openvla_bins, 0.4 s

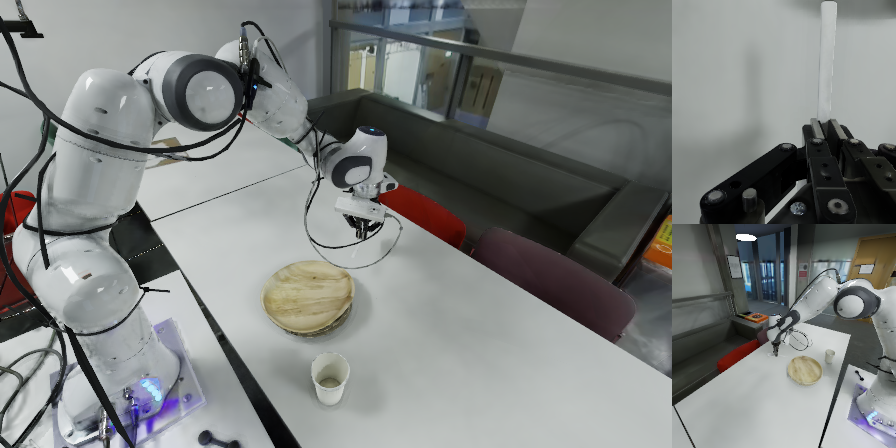R 79 38 1018, -2 79 61, -94 -23 26, 9. Camera 747, 2 -78 -62

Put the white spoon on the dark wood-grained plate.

81 173 66 129 105 109 0
